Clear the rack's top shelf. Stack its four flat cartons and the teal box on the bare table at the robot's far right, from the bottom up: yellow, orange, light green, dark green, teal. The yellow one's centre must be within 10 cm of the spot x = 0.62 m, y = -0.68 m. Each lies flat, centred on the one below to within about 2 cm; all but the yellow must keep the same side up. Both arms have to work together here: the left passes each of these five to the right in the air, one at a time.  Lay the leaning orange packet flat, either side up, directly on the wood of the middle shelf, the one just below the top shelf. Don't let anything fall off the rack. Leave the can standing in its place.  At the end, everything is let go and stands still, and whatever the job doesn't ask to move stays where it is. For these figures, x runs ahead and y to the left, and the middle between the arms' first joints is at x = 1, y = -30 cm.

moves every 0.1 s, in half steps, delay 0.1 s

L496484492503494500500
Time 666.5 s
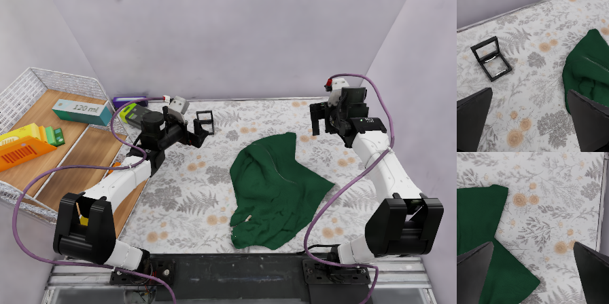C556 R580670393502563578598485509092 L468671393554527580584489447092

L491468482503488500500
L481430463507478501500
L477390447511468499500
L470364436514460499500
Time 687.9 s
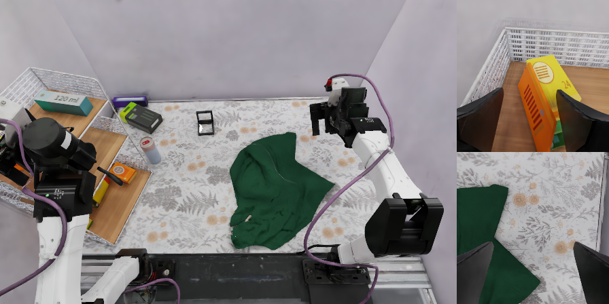C556 R580670392502563578598485510092 L380605323401496516516501599065

L501502506
L502502504
hold
L501502496501500498469
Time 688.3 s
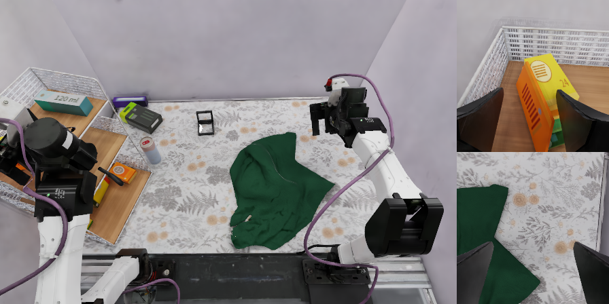C556 R580670392502563578598485510092 L381606323401496517517501599065

L502502488501500498469
L500500487500500500477
L501500483
L501500480
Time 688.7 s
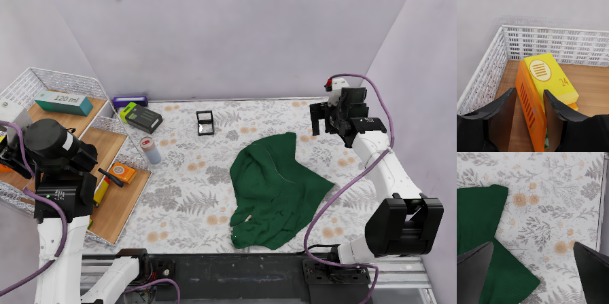C556 R580670392502563578598485510092 L381606323402496517517499599035

L502502486
L501502490
L501502493
L499502494494498501500
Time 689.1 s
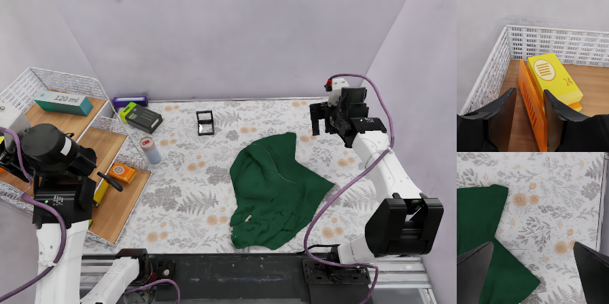C556 R580670392502563578598485510092 L381606321402496518518498598035

L499502494
L498502493494498501500
L498502493
L499500494
L499502494
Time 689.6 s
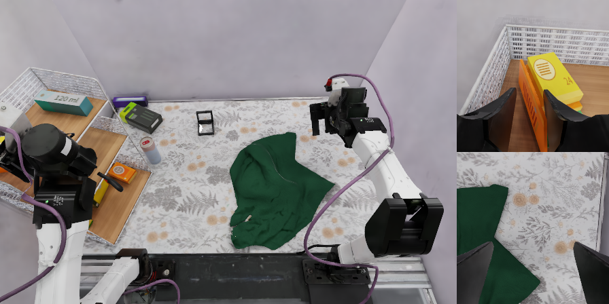C556 R580670392502563578598485510092 L381606321402496518518499598035

L498502496
L500502497
hold
hold
L500502497498498499477
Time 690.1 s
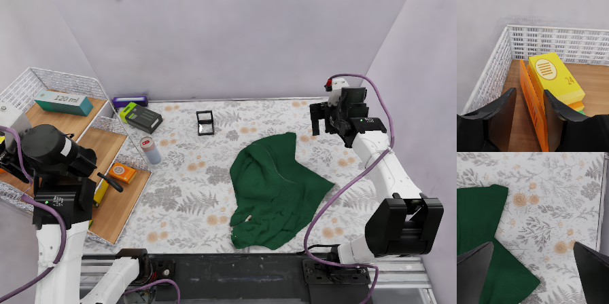C556 R580670392502563578598485510092 L381606321402496518518500598035

L498502499500500500477
L500500500500500500482
hold
hold
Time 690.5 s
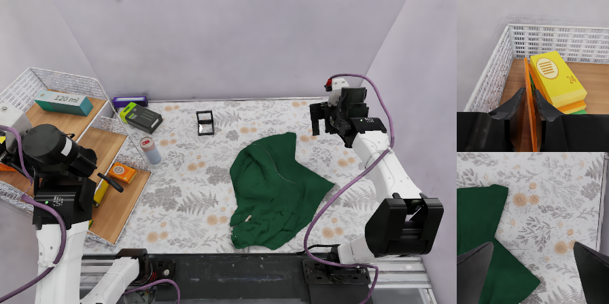C556 R580670392502563578598485510092 L381606320402496517517501599012

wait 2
L500504500
L500510500
L500516500
L500516500
L499508502
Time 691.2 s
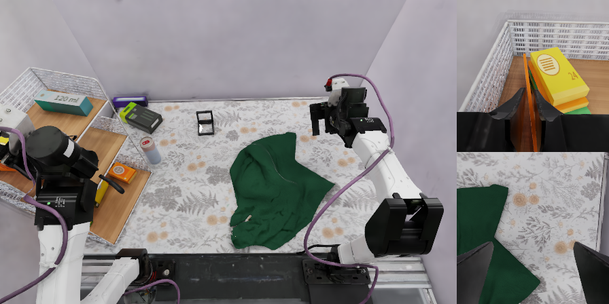C556 R580670392502563578598485510092 L381608320402497517517503598012

L500502503506500499500
L500496503507500501489
L500496503507500501489
L499496502506500499494
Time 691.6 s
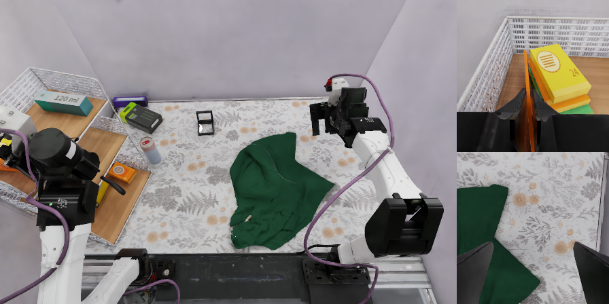C556 R580670392502563578598485510092 L381609320402497517517502599005

L500496503
L500496500
hold
L500488500
L500480500
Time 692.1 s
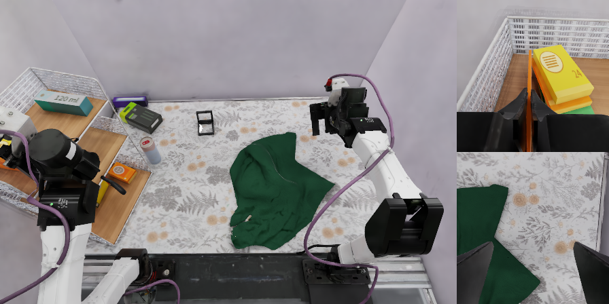C556 R580670392502563578598485510092 L381609320401496517517501599003

L502458501
L502444501
L510434501500508497498
L518436500495516496498
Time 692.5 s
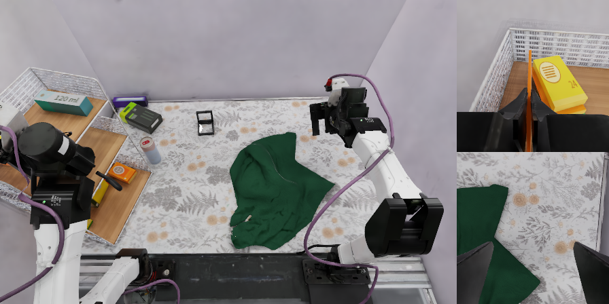C556 R580670392502563578598485510092 L381603320401496517517498599003

L525452498494520495498
L525470498490520494498
L517496501487514497498
L509508508486508498498
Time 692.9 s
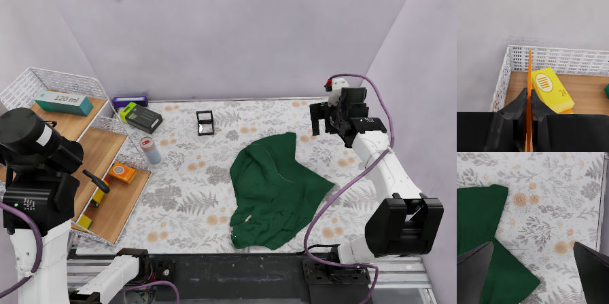C556 R580670392502563578598485510092 L384592319403498524525495597003

L504518511487504500498
L502512510490504499498
L502508510493504499498
L504506508494502501498
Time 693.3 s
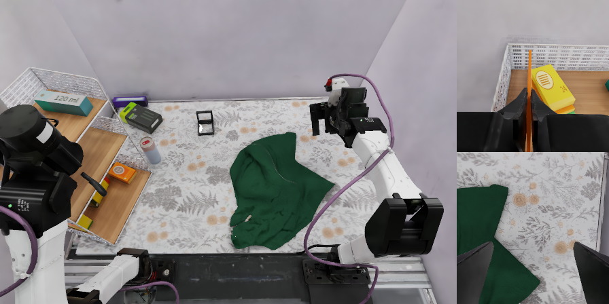C556 R580670392502563578598485510092 L385593319403499526526499597003

L503502505
hold
hold
hold
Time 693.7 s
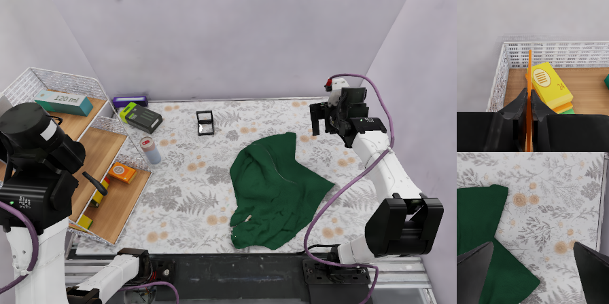C556 R580670392502563578598485510092 L385594320404500528528501596003

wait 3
L510498506500506500498
L521498515498514499498
L544498532494528501498
L559496539493538502498
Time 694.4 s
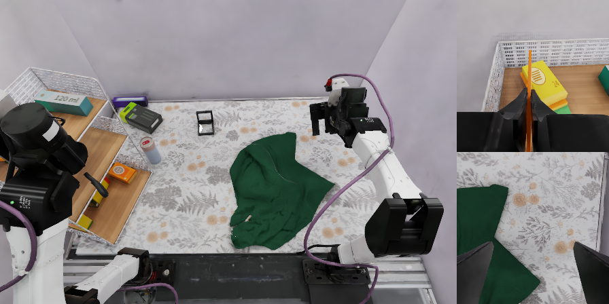C556 R580670392502563578598485510092 L387594322406500533533501594003

L571500546490544502498
L574500549489544504498
L572498547488544505498
L573500550488544505498
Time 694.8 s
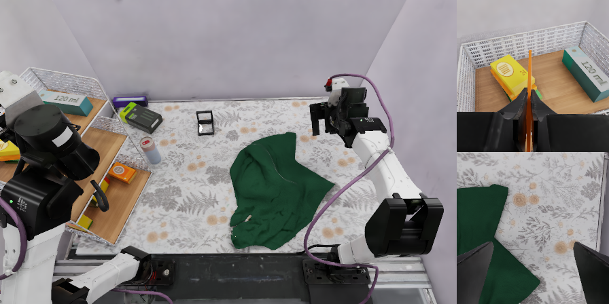C556 R580670392502563578598485510092 L399593330417500555555503583003

L575506550485544508498
L580508551485546511498
L557510535487534510498
L557522532484530516498
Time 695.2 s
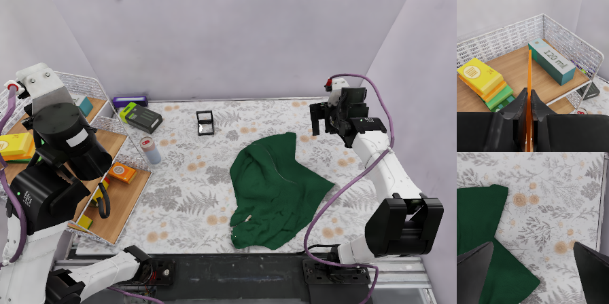C556 R580670392502563578598485510092 L410593338430501572572509569003

L563534534482526521498
L561536533482524521498
L565534531484524523498
L563530527486522523498
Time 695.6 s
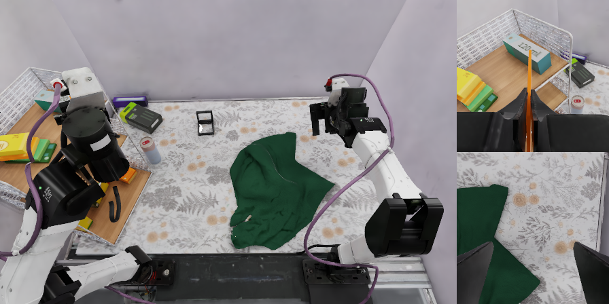C556 R580670392502563578598485510092 L418598342440502580578521558003

L558528525489520519498
L555540525487520525498
L550546524485518527498
L539538519489516522498
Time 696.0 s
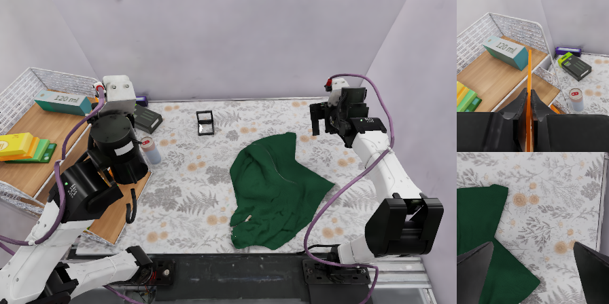C556 R580670392502563578598485510092 L429604347449502586580537547003

L527550515487512525498
L508558506488506527498
L500558503489504525498
L497564500488504527498
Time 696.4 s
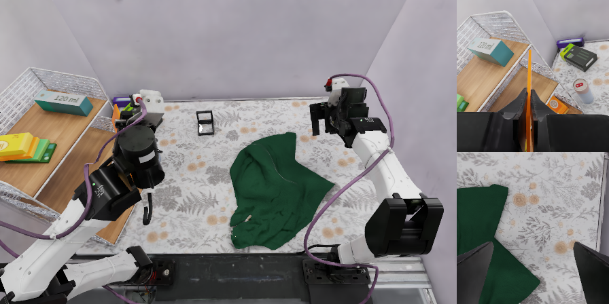C556 R580670392502563578598485510092 L433615349453503588575554538003

L497564500490504528498
L497560500491504524498
L496564502490504528498
L496564505490502528498
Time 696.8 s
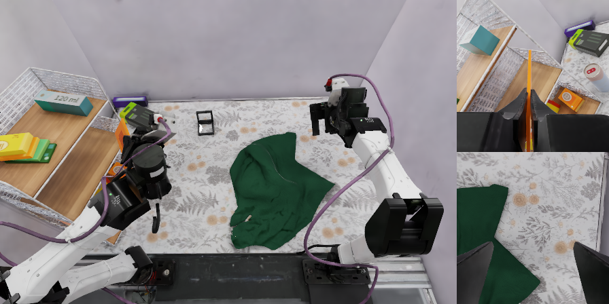C556 R580670392502563578598485510092 L433626349454503589567567533003

L496558505491502524498
L474552509493498518498
L452540514499494510498
L440538515501494506498
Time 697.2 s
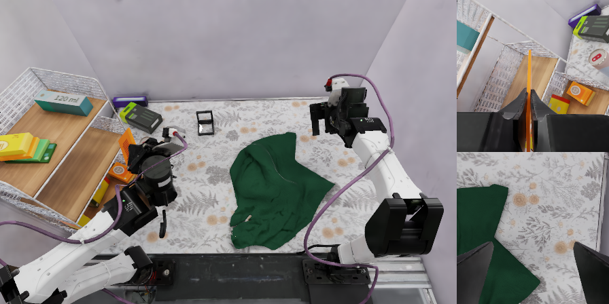C556 R580670392502563578598485510092 L432637350454503589556579526003

L432534519503492503498
L433526525504496498498
L426528529504496498498
L448520525
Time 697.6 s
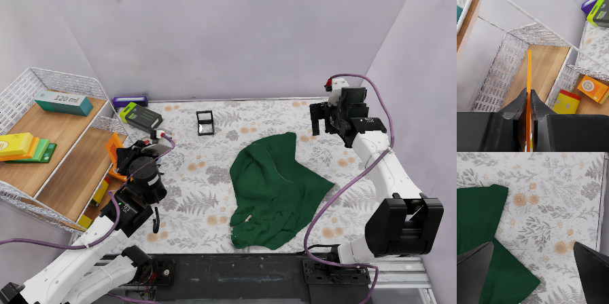C556 R580670392502563578598485510092 L419644352446503584551581529003

L450514526505504497498
L447510529507508495498
L443510528508506496498
L433510527507506498498
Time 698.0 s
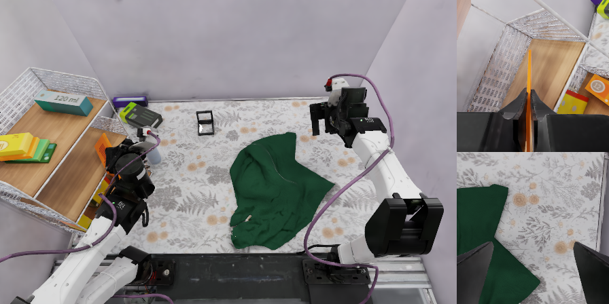C556 R580670392502563578598485510092 L408648354443504582550581531003

L436508533507512498498
L453502531507514498498
L468504526507512498498
L491506524508516499498
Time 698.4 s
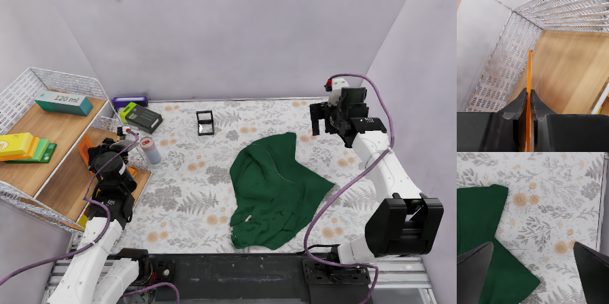C556 R580670392502563578598485510092 L396649356440504580550580533003

L502512520508514499498
L497512513506508499498
L501506508508506499498
L501498506508504499498
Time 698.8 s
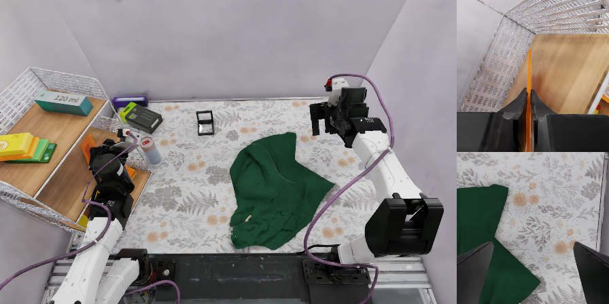C556 R580670392502563578598485510092 L396652358445505583552580530003

L499498504508502499498
L497494503508502499498
L497494503507502498514
L497494503507502498513
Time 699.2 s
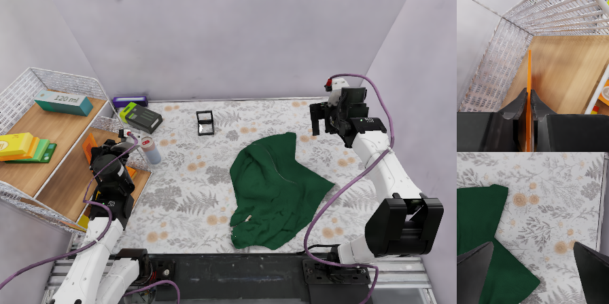C556 R580670392502563578598485510092 L396653359446504584552580530004

L496494502506500499511
L496494502
hold
hold
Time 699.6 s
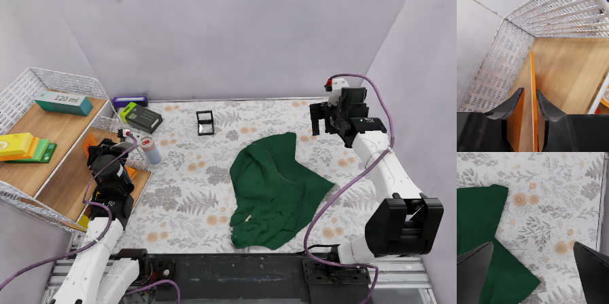C556 R580670392502563578598485510092 L396652359446502584552579531015

hold
L506502502
L510502506
L523500514
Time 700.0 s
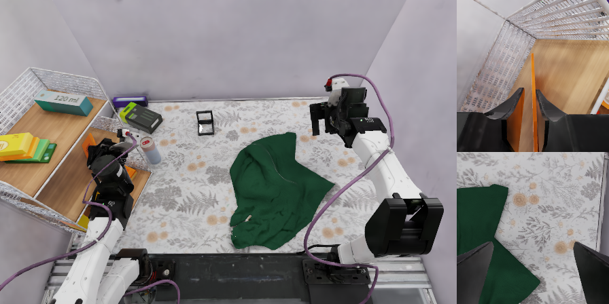C556 R580670392502563578598485510092 L396652359446501584552579532015

L530500517
L549488510503500497500
L561480499504498493500
L571468481506498487500
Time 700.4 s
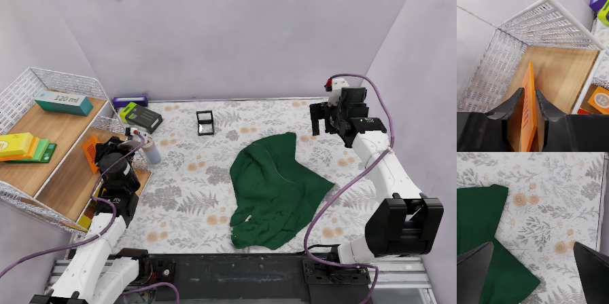C556 R580670392502563578598485510092 L402653362449502586553580529015

L572460467507494482500
L560456459510492482500
L557450451511488478540
L555450450509486474540
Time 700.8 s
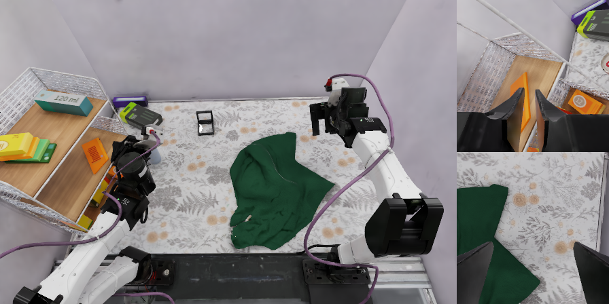C556 R580670392502563578598485510092 L416649361454502589559575529020

L540430452513482466540
L522414458516480459527
L500408463519476456522
L495408465517476454512
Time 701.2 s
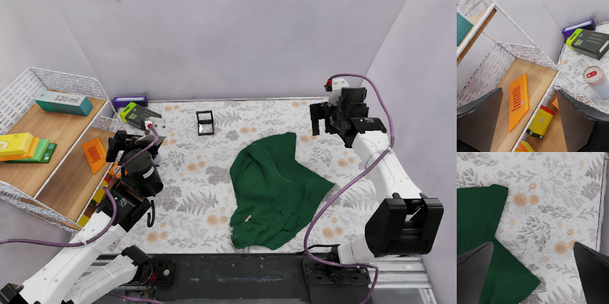C556 R580670392502563578598485510092 L424636356452501588570560538073

L502416470516480456500
L504420470515482458500
L499422467516482459500
L494422464516480459500
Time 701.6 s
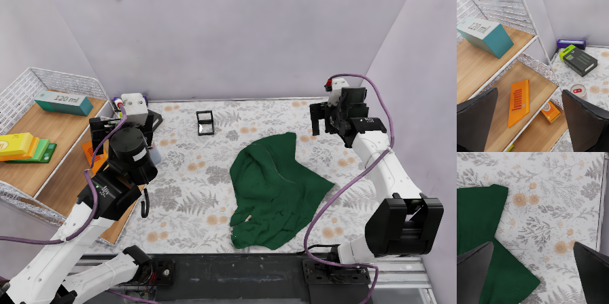C556 R580670392502563578598485510092 L425619353446503584579535550079

L463428451518476460500
L435434438518472463500
L413458433515468473500
L400468429511464481500
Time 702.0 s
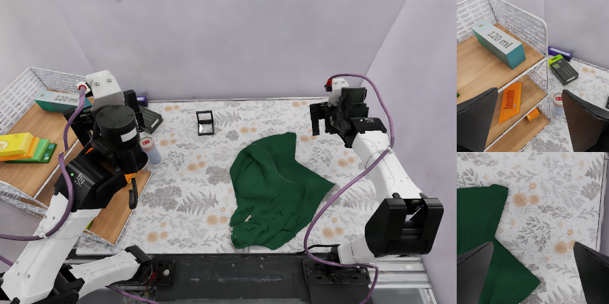C556 R580670392502563578598485510092 L424607351442505581581513557079

L414478441506468487500
L417488449501464493500
L420496459498458496500
L414504462496452499500
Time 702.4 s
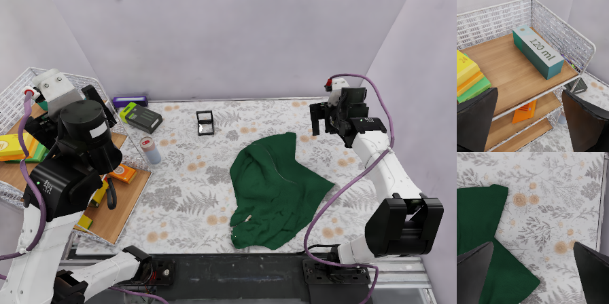C556 R580670392502563578598485510092 L409601343428506569569498572079

L415506465493446502500
L416506469492446504500
L418502468493444502500
L416498464495444503500
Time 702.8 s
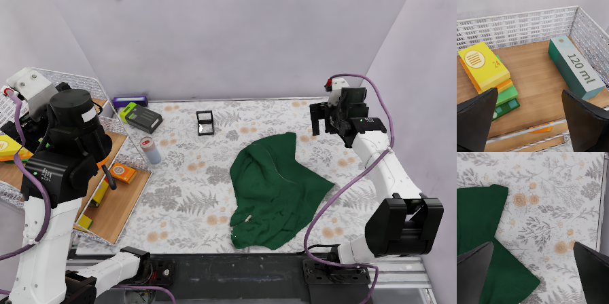C556 R580670392502563578598485510092 L396602340413507549549499587079

L423494461497448503500
L443496463497460503500
L456494468499466502500
L463486466502468501500
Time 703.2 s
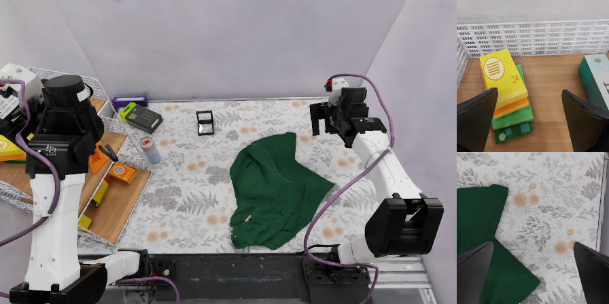C556 R580670392502563578598485510092 L385604340404508527528503596079

L463484466502468501500
L467492467496472502500
L474498468493476502500
L484498469493482502500
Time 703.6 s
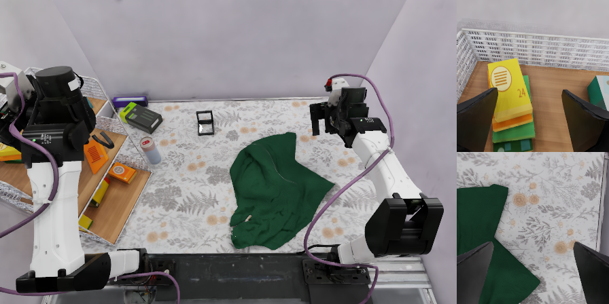C556 R580670392502563578598485510092 L380603339402508516516499599079

L486494467495482503500
L484494469495482503500
L482494469495480503500
L482494472495480503500
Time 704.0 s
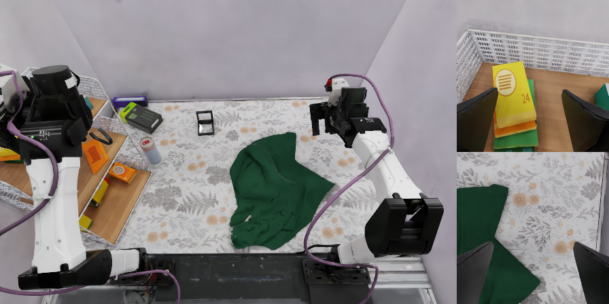C556 R580670392502563578598485510092 L377603338401508510510500599079

L489492475496484502500
L495492475496488502500
L499490473496490502500
L502494470493492502500
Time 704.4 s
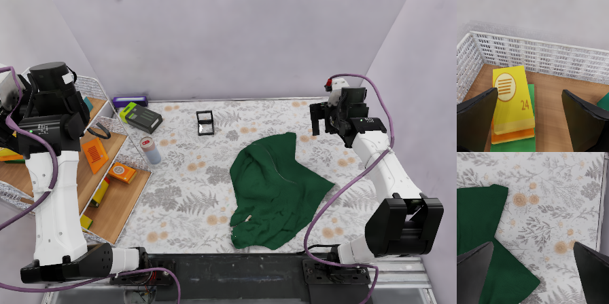C556 R580670392502563578598485510092 L375603338401508507506499600079

L502494470493492502500
L500492472493492502500
L501494474493492502500
L500496482493494502500
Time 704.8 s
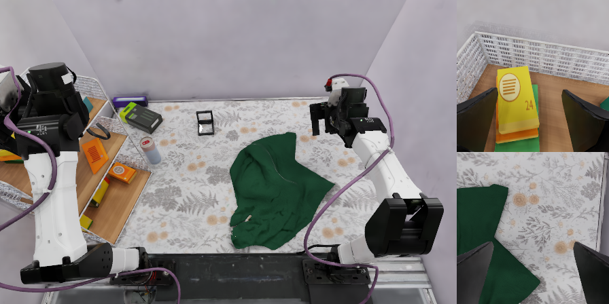C556 R580670392502563578598485510092 L375603337400508505505499600079

L501502490494496501500
L500504497
L500504503
L500502503
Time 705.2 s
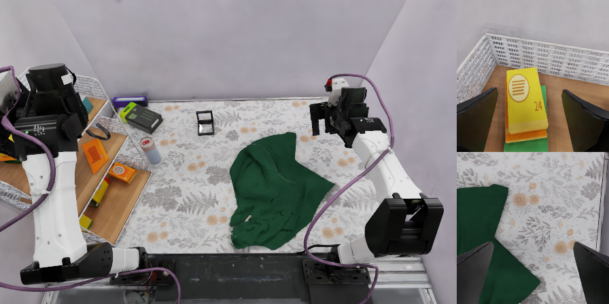C556 R580670392502563578598485510092 L375602334400507502502502600079

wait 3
L500506497
L498514493
L498522493
L498524493
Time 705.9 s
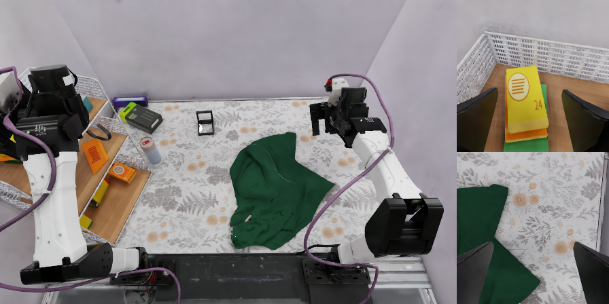C556 R580670392502563578598485510092 L375604334400507502502503600079

L498520496
L498518499
L499518502
L500518503
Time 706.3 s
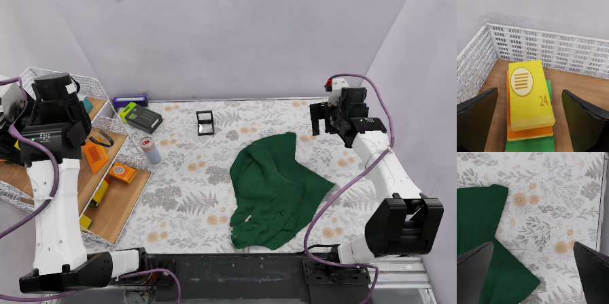C556 R580670392502563578598485510092 L375607332400507501501502600079

L500518503
L500514503
L500508503
L499504502
